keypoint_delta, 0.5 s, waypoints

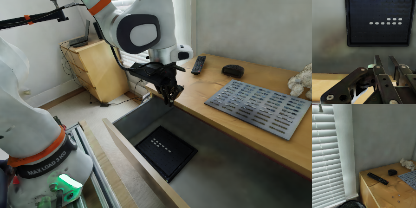R -6 353 462, 0 100 0, -68 0 74, 17. Camera 407, -10 60 79, 99 16 0

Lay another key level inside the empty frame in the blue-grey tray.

R428570509506499496501500504
